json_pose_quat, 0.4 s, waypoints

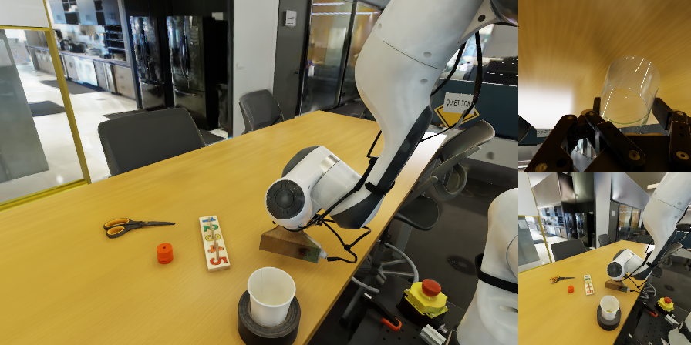R 460 -123 47, 33 -69 -64, 91 42 1, 69. Camera 112 459 516, 59 -68 -44, -74 -67 5
{"arm": {"position": [0.460, -0.123, 0.047], "rotation": [0.358, 0.489, 0.763, -0.224], "gripper": 0.069}}

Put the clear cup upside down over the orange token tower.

{"arm": {"position": [0.467, -0.112, 0.092], "rotation": [0.332, 0.495, 0.775, -0.211], "gripper": 0.068}}
